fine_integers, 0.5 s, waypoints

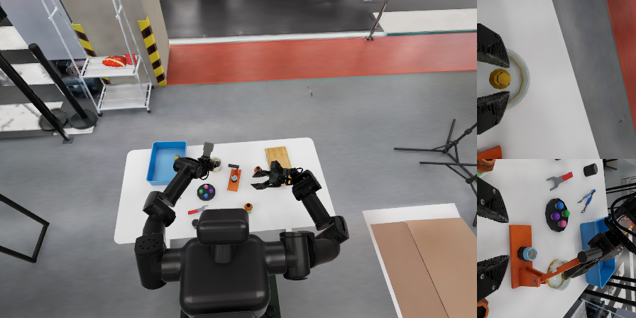R 496 -156 112, 24 81 -54, 96 -28 1, 45. L 672 59 51, 61 -22 -76, -34 -94 0, 33. Camera -188 -29 1405, 54 -4 -84, -6 -100 1
49624,-15552,11208,-18735,-14123,-10278,4456,67247,5863,5110,27971,-4968,10352,3302

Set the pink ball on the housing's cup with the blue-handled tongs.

49624,-15552,11208,-18723,-14123,-10291,4512,63028,8772,11013,27587,-5814,10265,6234
